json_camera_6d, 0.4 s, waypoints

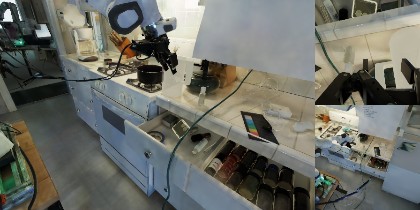R 57 -157 695, 38 67 64, -55 -40 73, 55. Camera 565, 2 -88 -48
{"arm": {"position": [0.057, -0.157, 0.695], "rotation": [-0.746, 0.630, -0.215, -0.549, -0.399, 0.735], "gripper": 0.055}}

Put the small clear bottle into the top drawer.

{"arm": {"position": [0.183, -0.138, 0.665], "rotation": [-0.661, 0.697, -0.276, -0.663, -0.372, 0.649], "gripper": 0.055}}
